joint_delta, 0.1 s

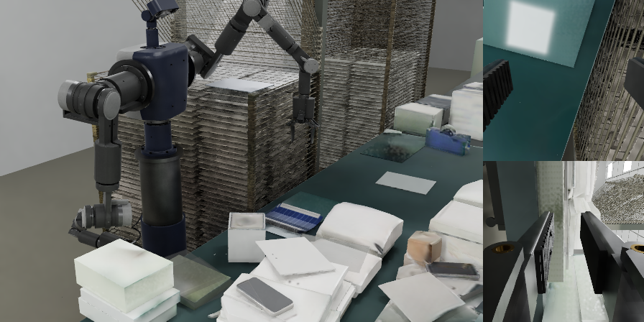R joints -97 89 -40 -57 -62 135 44, 103 -314 27, 98 -18 -1, 0 -1 100, 20. L joints -52 100 109 -103 151 46 121, 461 408 260, 1 -2 -100, -100 2 -1, 75. Camera 943 -1677 951, -32 88 -34, 94 34 0

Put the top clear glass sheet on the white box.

R498499501503501499504501
